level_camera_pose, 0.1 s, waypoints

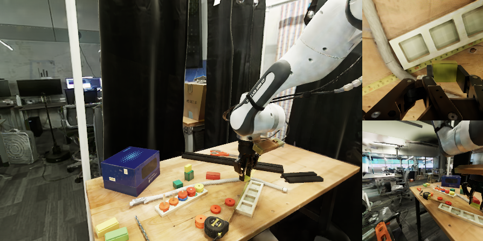R 253 425 711, -1 100 -1, -83 -1 -56, 32. Camera 482, -1 25 97, 100 2 0
R563606428499600499417499444032

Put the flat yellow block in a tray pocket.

R567606422500600500433500426001
